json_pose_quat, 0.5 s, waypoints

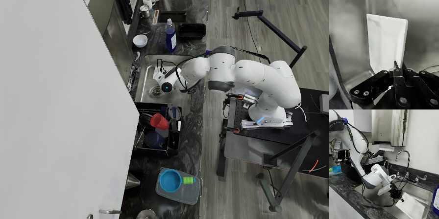R 690 -200 75, 27 -66 -70, -11 70 -71, 5. Camera 352 660 1324, 19 -42 -88, -97 -24 -10
{"arm": {"position": [0.690, -0.200, 0.075], "rotation": [0.107, -0.106, 0.915, -0.375], "gripper": 0.005}}

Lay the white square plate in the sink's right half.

{"arm": {"position": [0.691, -0.196, 0.057], "rotation": [0.114, -0.115, 0.913, -0.373], "gripper": 0.000}}
